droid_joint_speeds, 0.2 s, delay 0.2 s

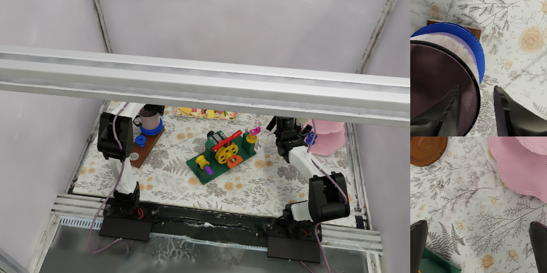R joints 19 65 39 -2 29 32, 347 -253 179, 89 -21 -40, -33 -90 -28, 86. L joints -6 94 79 -44 1 -1, 385 263 161, 53 -5 -85, -9 -100 -1, 26. Camera -585 -59 1262, 62 8 -78, 13 -99 0

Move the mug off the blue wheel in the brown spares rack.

[0.00, 0.00, 0.00, 0.00, 0.00, 0.00, 0.00, 0.01, 0.00, -0.01, 0.04, -0.03, 0.01, 1.00]
